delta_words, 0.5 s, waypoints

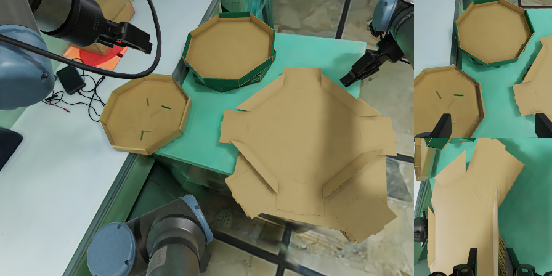R 306 678 501, -78 56 -28, 48 82 32, 33. L -217 336 392, 19 88 45, 93 -1 -37, 87. Camera 751, -16 88 45, 98 18 0

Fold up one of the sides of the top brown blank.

R left 19 down 14 near 7 tipaway 0 open 1
